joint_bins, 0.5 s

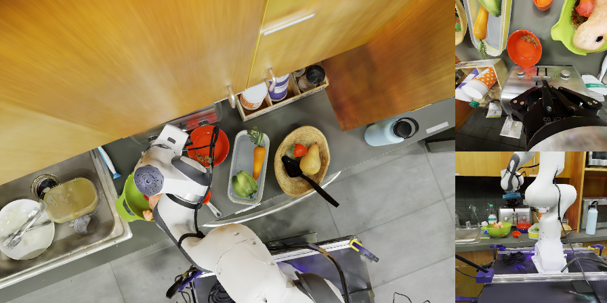R joints 16 3 11 -132 -31 146 47, 534 222 189, 35 -14 -93, -1 99 -15, 0. Camera 406 91 1446, 4 -1 -100, -22 -98 0

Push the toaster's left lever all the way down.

130 132 128 132 125 125 132 0
